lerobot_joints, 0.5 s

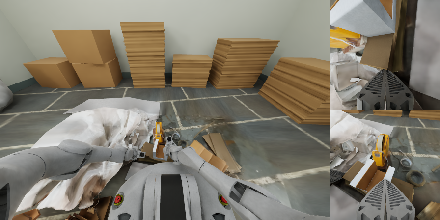R joints -40 -12 -45 -81 41 -36 -32, 525 14 175, 60 16 -79, 26 -97 0, 0. L joints 3 33 114 -55 -14 14 1, 534 263 69, 50 -7 -86, -86 12 -50, 0. Base. Camera 44 25 976, 78 0 -63, 0 -100 0
{"right_j1.pos": -39.7, "right_j2.pos": -12.0, "right_j3.pos": -44.7, "right_j4.pos": -81.1, "right_j5.pos": 41.2, "right_j6.pos": -36.5, "right_j7.pos": -32.3, "right_grip.pos": 0, "left_j1.pos": 2.6, "left_j2.pos": 33.5, "left_j3.pos": 114.3, "left_j4.pos": -54.9, "left_j5.pos": -13.6, "left_j6.pos": 14.2, "left_j7.pos": 1.5, "left_grip.pos": 0, "forward.pos": 0.0, "left.pos": 0.0, "turn_left.pos": 0.0}

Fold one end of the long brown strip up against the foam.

{"right_j1.pos": -39.8, "right_j2.pos": -12.1, "right_j3.pos": -44.7, "right_j4.pos": -81.3, "right_j5.pos": 41.3, "right_j6.pos": -36.8, "right_j7.pos": -32.5, "right_grip.pos": 0, "left_j1.pos": 4.8, "left_j2.pos": 29.9, "left_j3.pos": 113.6, "left_j4.pos": -48.0, "left_j5.pos": -13.6, "left_j6.pos": 10.8, "left_j7.pos": 1.5, "left_grip.pos": 0, "forward.pos": -0.1, "left.pos": -0.2, "turn_left.pos": 0.0}
